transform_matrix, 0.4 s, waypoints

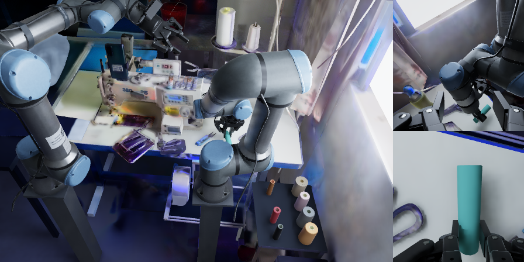R 296 -397 189, -2 -1 -100, -18 98 0, 23. L 313 -188 635, -26 -84 -48, -83 45 -34, 55. Camera -722 -267 1242, 70 1 -71, 4 -100 2
right matrix: -0.984 -0.176 -0.019 0.296 -0.176 0.984 -0.005 -0.397 0.020 -0.002 -1.000 0.189; gripper: 0.023
left matrix: -0.497 -0.829 -0.257 0.313 -0.313 0.447 -0.838 -0.188 0.809 -0.336 -0.482 0.635; gripper: 0.055

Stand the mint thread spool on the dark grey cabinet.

right matrix: -0.962 0.258 -0.089 0.292 0.258 0.966 0.011 -0.391 0.089 -0.012 -0.996 0.245; gripper: 0.000
left matrix: -0.496 -0.829 -0.257 0.313 -0.314 0.447 -0.838 -0.188 0.809 -0.335 -0.482 0.635; gripper: 0.054
